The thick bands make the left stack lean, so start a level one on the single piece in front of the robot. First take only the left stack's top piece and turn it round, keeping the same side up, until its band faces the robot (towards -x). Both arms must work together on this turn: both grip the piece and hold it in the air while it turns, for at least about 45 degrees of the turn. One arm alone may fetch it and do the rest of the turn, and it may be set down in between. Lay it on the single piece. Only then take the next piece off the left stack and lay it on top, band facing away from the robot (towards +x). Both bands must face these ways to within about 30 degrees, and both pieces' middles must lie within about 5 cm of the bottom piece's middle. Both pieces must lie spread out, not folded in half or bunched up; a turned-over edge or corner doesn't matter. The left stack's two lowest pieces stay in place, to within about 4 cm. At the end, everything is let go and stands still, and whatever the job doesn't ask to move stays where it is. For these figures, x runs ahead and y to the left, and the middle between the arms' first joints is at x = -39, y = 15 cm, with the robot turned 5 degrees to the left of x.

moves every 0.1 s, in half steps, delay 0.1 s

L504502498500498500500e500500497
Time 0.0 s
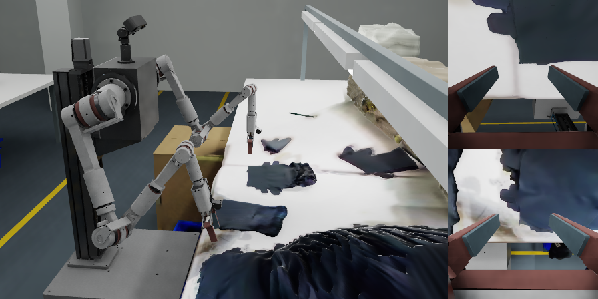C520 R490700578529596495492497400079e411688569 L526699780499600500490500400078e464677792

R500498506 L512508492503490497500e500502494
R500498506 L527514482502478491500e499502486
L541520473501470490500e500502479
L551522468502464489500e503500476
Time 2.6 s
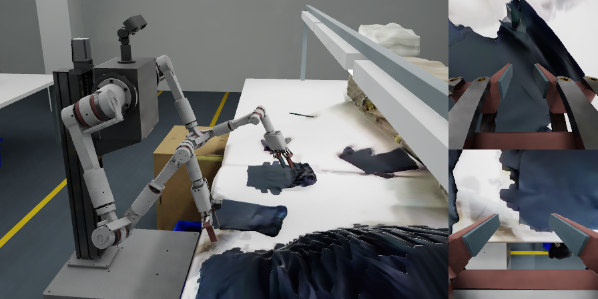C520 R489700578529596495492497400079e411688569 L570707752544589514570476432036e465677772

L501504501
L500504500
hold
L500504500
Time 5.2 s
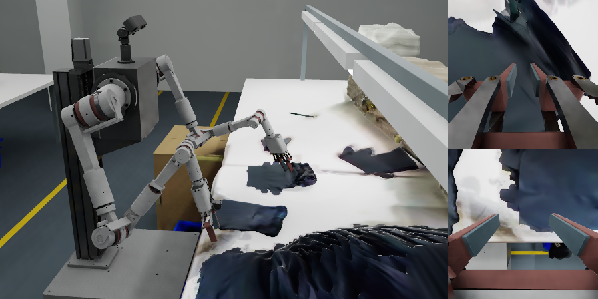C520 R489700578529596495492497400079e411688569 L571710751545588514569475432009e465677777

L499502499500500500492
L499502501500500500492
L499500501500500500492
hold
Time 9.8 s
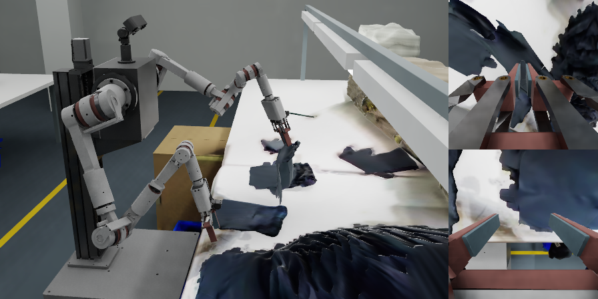C520 R489700578529596495492497400079e411688569 L558651674539592502547481414009e499616745

hold
hold
R504500501501496501500e503500500
R515502508504488501500e513498501
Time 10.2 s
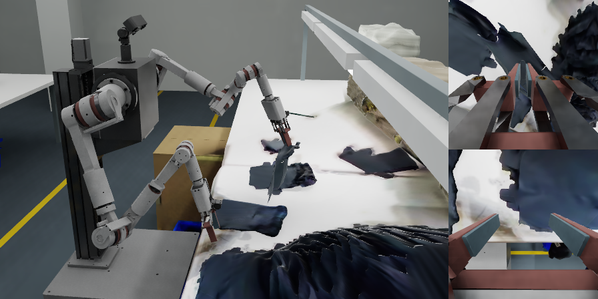C520 R489700578529596496493497400079e412688569 L558651674539592502547481414009e499616745

R528500517509478502500e524494503
R539496525516468504500e541490505
R552488531521460500500e551486506
R560478538525454496500e557484506
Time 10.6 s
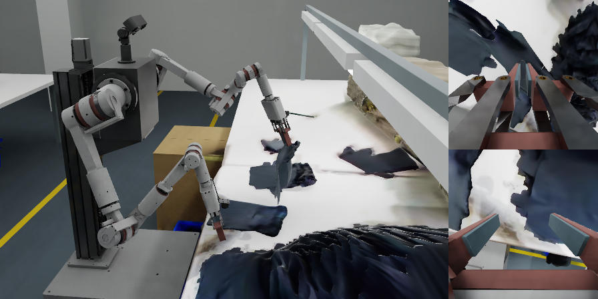C520 R498700584526596513518509402079e419686570 L558651674539592502547481414009e499616745

R563468544529448492500e561480507
R565456548532446486500e566476508
R565444551534446480500e566472508
R563432549534448474500e564470507
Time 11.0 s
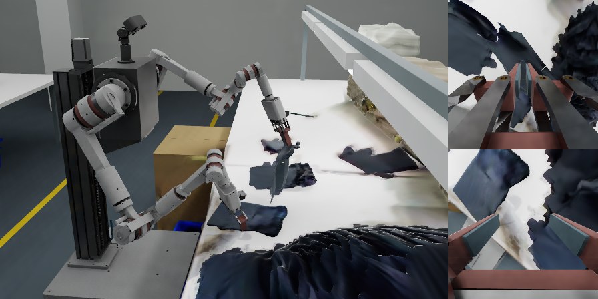C520 R513689596523583550563527427079e433681572 L558651674539592502547481414009e499616745

R557424547535454470500e558470507
R550420543534458469500e553470507
R543424533530464470500e548470506
R534432525526472472500e538476505
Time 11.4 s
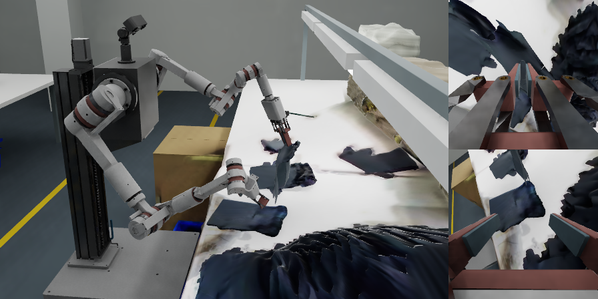C520 R522674604520565573586524455079e443676573 L558651674539592502547481414009e499616745

R522448517519482479500e526482504
R513470509511490488500e517488502
R506488503504496496500e507496501
hold
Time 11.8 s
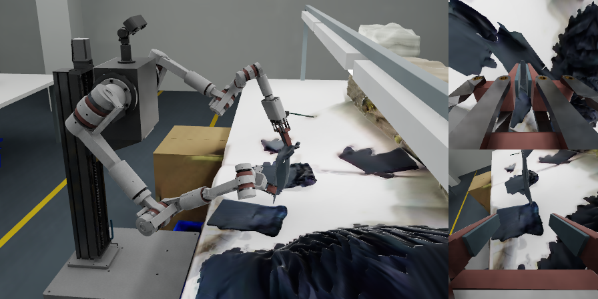C520 R526667606520556581592518465079e447673574 L558651674539592502547481414009e499616745

hold
hold
hold
hold
